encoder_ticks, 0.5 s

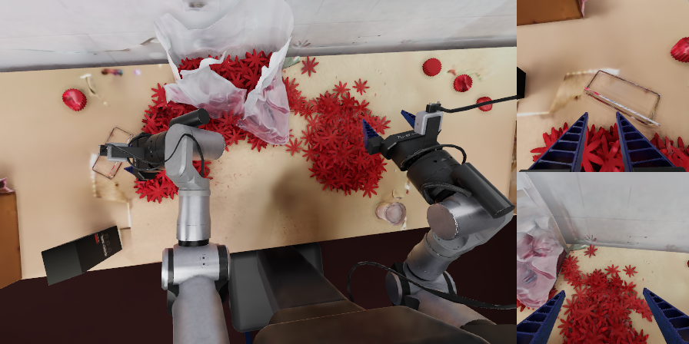R joints -11 -7 -8 -139 -15 88 -92, 441 -220 250, 81 13 -57, 14 -99 -2, 103. L joints -39 13 2 -61 -36 96 0, 414 440 83, -1 78 -63, 100 -4 -6, 39. Camera 318 168 892, 4 -11 -99, -10 -99 10
1918,1972,1961,470,1880,3045,996,103,1599,2193,2068,1351,1639,3136,2051,39

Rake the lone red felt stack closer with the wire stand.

1918,1972,1961,470,1880,3045,996,103,1737,2217,2049,1125,1679,3112,2184,38
